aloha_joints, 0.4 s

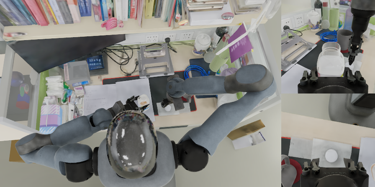R joints -117 -45 58 125 -25 24 -41, 309 -212 64, 0 0 -100, -17 98 0, 64. L joints 35 -37 35 -133 -51 31 -13, 331 -69 129, 42 -74 -52, -86 -50 2, 57. Camera -49 -21 1299, 34 -2 -94, -8 -100 -1
[0.606, -0.640, 0.611, -2.318, -0.887, 0.540, -0.222, 0.56, -2.044, -0.786, 1.020, 2.173, -0.431, 0.411, -0.716, 0.62]

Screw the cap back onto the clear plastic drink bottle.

[0.578, -0.644, 0.721, -2.271, -0.837, 0.481, -0.250, 0.16, -2.055, -0.790, 1.022, 2.165, -0.437, 0.413, -0.711, 0.62]
